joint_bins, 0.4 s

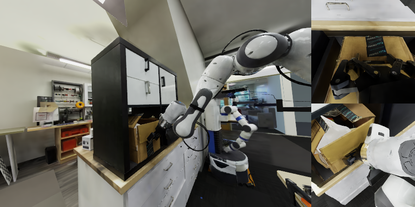R joints 0 37 -3 -108 -16 186 17, 784 6 131, 65 -1 -76, 2 100 0, 88. Camera 371 518 373, 58 -82 4, -81 -58 -5

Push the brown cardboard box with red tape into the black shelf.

130 127 125 120 128 135 129 255
